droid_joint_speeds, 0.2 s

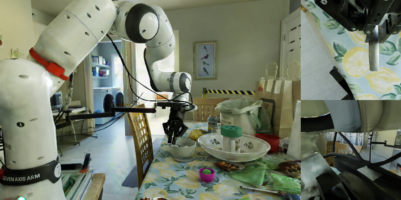R joints 15 42 33 -96 -25 107 11, 422 375 96, -28 -31 -91, 73 -68 1, 15. Camera 269 -479 375, 7 99 -9, 100 -7 -3

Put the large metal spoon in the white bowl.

[0.07, -0.02, -0.09, 0.00, 0.05, 0.02, -0.03, 1.00]
